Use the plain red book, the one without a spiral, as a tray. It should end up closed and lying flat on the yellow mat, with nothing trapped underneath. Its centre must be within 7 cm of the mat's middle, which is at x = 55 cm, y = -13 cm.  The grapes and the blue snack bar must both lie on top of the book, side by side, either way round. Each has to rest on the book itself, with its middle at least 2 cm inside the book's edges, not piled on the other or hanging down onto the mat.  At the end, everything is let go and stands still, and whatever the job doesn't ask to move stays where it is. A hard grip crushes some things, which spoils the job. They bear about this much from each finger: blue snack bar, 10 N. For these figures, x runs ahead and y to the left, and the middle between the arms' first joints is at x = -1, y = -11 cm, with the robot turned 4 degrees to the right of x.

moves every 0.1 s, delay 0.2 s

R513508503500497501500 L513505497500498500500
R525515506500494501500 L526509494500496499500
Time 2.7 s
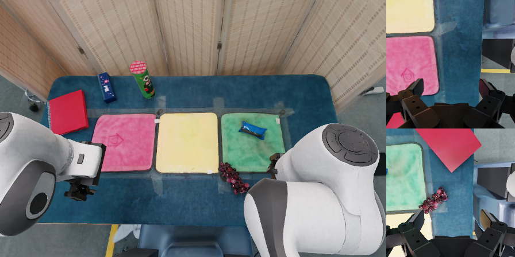C566 R550653269499600496494496400085e545564154 L426649279499600501494501400085e419565160

R524515506500495501500 L524508495
R521513507500495501500 L521507496501498499500
R522513507500493501500 L523508495501496499500
R532519508499493501500 L533512492501496500500
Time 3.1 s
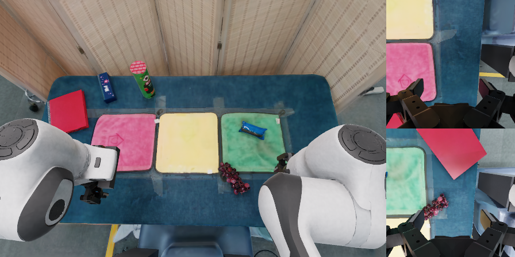C566 R558658270498600496502496400085e546562159 L434651277500600501498501400085e419565159

R522514506499496501500 L522509495501497500500
R519511506500495501500 L520507496501497499500
R523513506500493501500 L525509495500496498500
R533520508500493501500 L534512492500496499500
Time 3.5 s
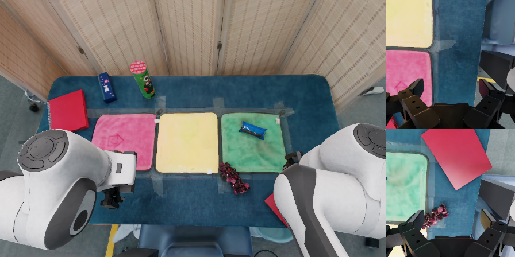C566 R567664273496600495511496401085e548559167 L445655275500600502503502400085e419565159

R522514507500495501500 L522509496501497500500
R519511507500495501500 L520507497501497499500
R523513506500493501500 L526509495500496499500
R533520508500493501500 L534513493500496499500
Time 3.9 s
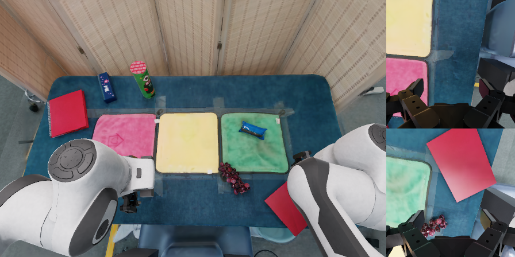C566 R578670275495600495520496402085e550558175 L455659272501600503508503400085e419564160

R522514506500496501500 L523509497500497499500
R519511506500495501500 L520507497500497499500
R523513507500493501500 L525508495500496499500
R532520509500493501500 L535512493501496499500
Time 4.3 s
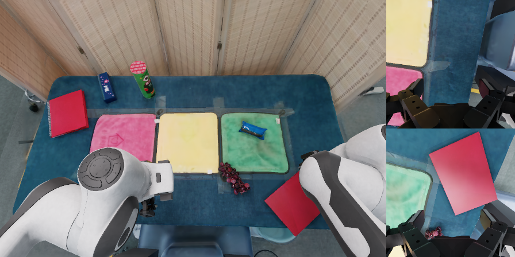C566 R589677278494600495530497405085e553557186 L467663269502600503514502401085e420563163

R521514507500496501500 L523509496501497499500
R518512507500496502500 L520507497500497499500
R523513507500493502500 L526508495500496499500
R533520508500492502500 L535512493500496499500
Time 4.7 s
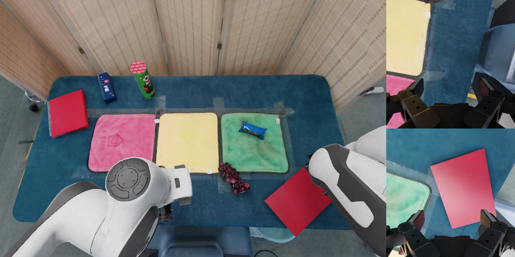C566 R597682280493600494537497407085e555557195 L476666267503600504518503402085e422562166

R521514507500495501500 L523509496
R518512506500496501500 L520507498500497499500
R523513507500494501500 L526508496500495499500
R533520508500493502500 L535512492500496499500
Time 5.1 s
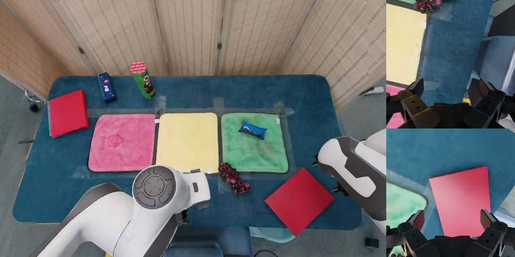C566 R607688282492599494545498411085e558560206 L486670265504600504523503403085e425560171

R522515507500495501500 L523508496
R519512507501495501500 L520507498500497499500
R523513507501494501500 L526509496500495499500
R533520507500493502500 L535513492500496499500
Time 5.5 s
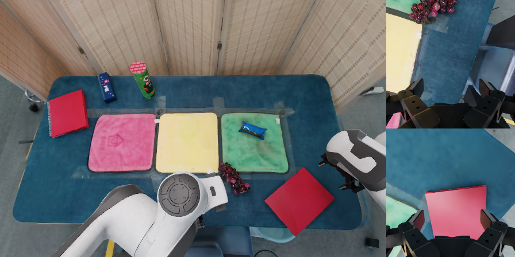C566 R617694285491599493553499415085e560564218 L497674262505600504528503404085e428559177

R522515506500495502500 L522508496
R505504505 L520507499501497500500
R497497502 L526509497501495499500
R498499499 L537513492500496499500
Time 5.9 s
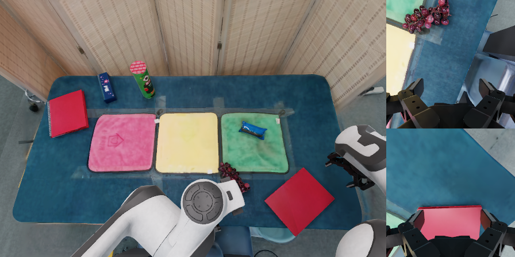C566 R626699287490599493559500419085e563567225 L509678259506600505534503406085e432558185

L521508497
L519506500500497500500
L525509496501495499500
L537513491501496499500
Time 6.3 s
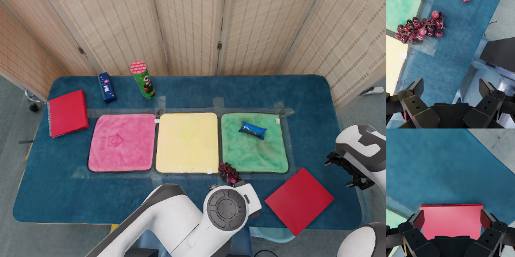C566 R626699286490599493559500419085e563567224 L519682256506600505538502408085e436558194

L521508497
L519507500500497500500
L525509497500496499500
L538513491500496499500
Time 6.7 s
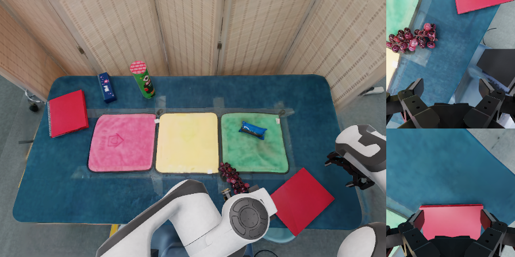C566 R626699286490599493559500419085e563567224 L530686254507600506543502410085e439560206

L522508498500497499500
L519506499500497500500
L525507495500496499500
L536512491500496499500
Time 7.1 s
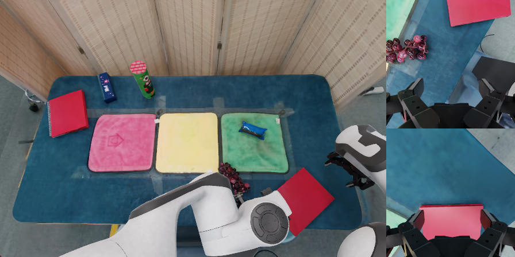C566 R626699286490599493559500419085e563567224 L538689252508600506547502412085e443563218

L521509498
L519507500501497500500
L526508496501495499500
L534513491500496499500
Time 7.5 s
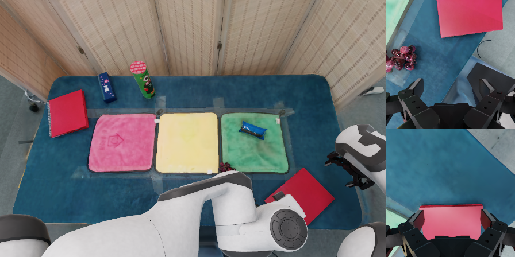C566 R626699286490599493559500419085e563567224 L549692250509599506551501414085e449568226

L522510497
L515505503501498500500
L514504499501497500500
L517507495
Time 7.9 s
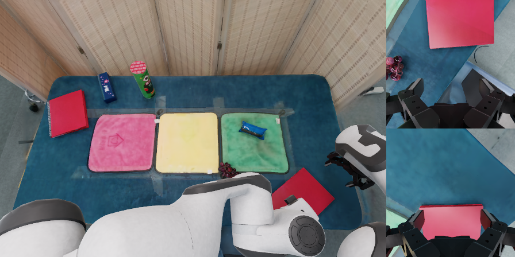C566 R626699286490599493559500419085e563567224 L559696248510599507555500416085e455572230

L514506498500498500500
L510503502
L508503500
L507503498500499500500
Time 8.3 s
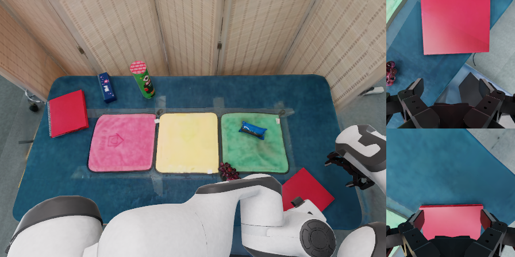C566 R626699286490599493559500419085e563567224 L564698246510599507557500418085e458575231

L507503500
L507503500
L508503500500498500500
L505503500
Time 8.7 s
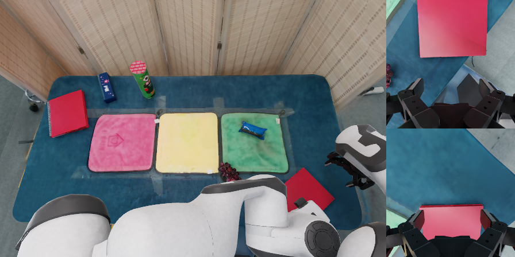C566 R626699286490599493559500419085e563567224 L567699245510599507557500418085e460576231

L502502501
hold
hold
hold
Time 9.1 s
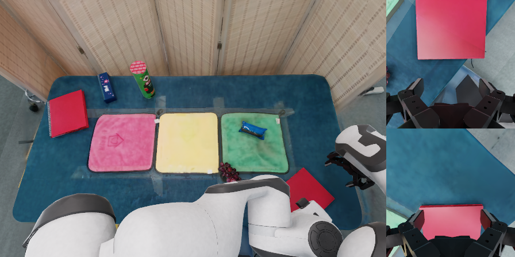C566 R626699286490599493559500419085e564568226 L568699245510599507559500419085e463579232

R498514501 L502514501
R497528501500499499500 L504529502
R497539501 L506539502
R497537501 L506537503
R499524501 L504524504
R500519501 L503519502501499499500
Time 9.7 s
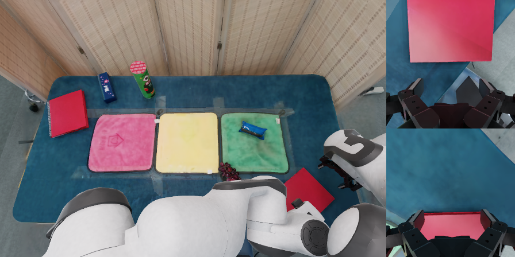C566 R625713286491599492559499419085e565572232 L569713246509599506559500419085e467584235

R499519501 L502519501
R498516499 L503516501
R499511499 L504511502
R497502498 L505502505
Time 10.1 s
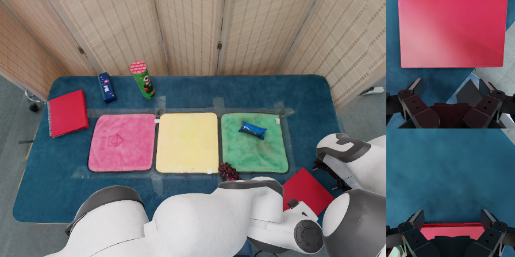C566 R624721286491599492559499419085e567575236 L570721246510599507559500420085e471588236

R495500497 L505501504
R492500494 L508501505
R491498494 L509501506
R491498493 L509500506
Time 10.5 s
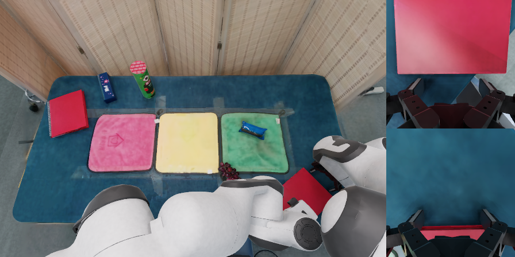C566 R622722285491599492559500420085e567576236 L572722248510599508560500420085e473591237

R490499493 L510500506
R489497493 L510496506
R489494493 L510493506
R489486493498499502500 L509484506
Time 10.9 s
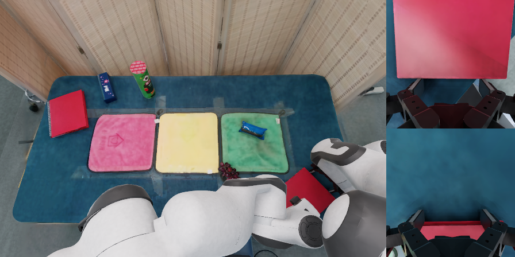C566 R622722284493600494559500419085e566574234 L573722249508599507560501420085e473591237

R489480493498499503500 L509475506
R488475493498500503500 L508467506
R488475492498500502500 L508466505
R488475492 L508468505
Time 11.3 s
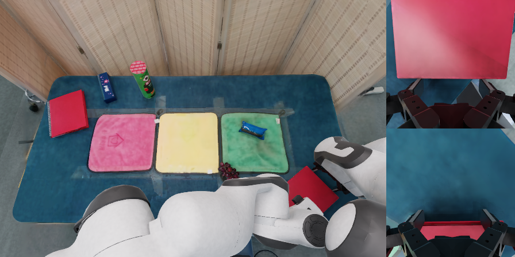C566 R622712285492600494559500420085e564570229 L573714249508599507560501420085e471588236

R487475492498500502500 L507468505
R488486492498500503500 L507479505
R488498492498500503500 L508490505
R488506492498500503500 L508498505
